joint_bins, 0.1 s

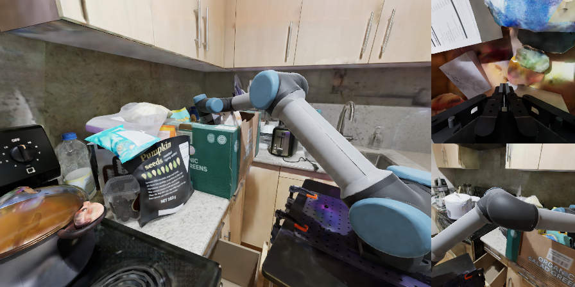R joints -205 -35 48 -98 -109 226, 759 -289 553, -21 -26 -94, 91 31 -28, 2. Camera 220 575 885, 50 -81 -31, -85 -53 1

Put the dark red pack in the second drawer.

128 130 128 125 128 128 5
